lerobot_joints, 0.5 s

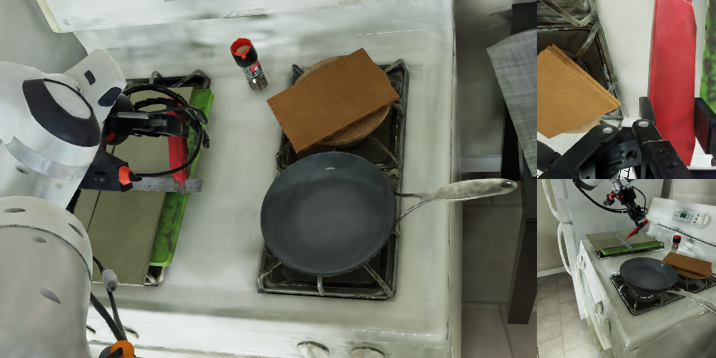R joints 3 11 15 -105 -35 124 55, 660 108 177, 33 -36 -88, 38 90 -22, 32. Camera 109 -230 901, 50 22 -84, -5 -96 -28
{"j1.pos": 2.9, "j2.pos": 11.0, "j3.pos": 15.3, "j4.pos": -105.0, "j5.pos": -35.5, "j6.pos": 123.8, "j7.pos": 55.2, "grip.pos": 36}

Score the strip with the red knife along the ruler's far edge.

{"j1.pos": -4.2, "j2.pos": 23.2, "j3.pos": 16.1, "j4.pos": -86.8, "j5.pos": -13.1, "j6.pos": 108.4, "j7.pos": 28.9, "grip.pos": 0}
